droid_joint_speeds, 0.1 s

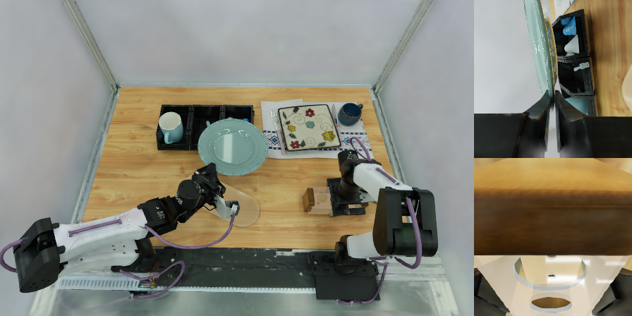R joints -2 80 37 -46 8 88, 196 -302 18, 0 -15 -99, -100 -1 0, 75. L joints -59 53 22 9 -23 82, 239 95 182, 77 -54 -34, -28 21 -94, 7. Camera -172 10 947, 51 2 -86, 2 -100 -1

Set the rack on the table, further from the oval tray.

[0.01, -0.02, 0.00, 0.00, 0.02, 0.03, 0.00, -0.19, 0.23, 0.00, 0.26, 0.30, 0.11, 1.00]
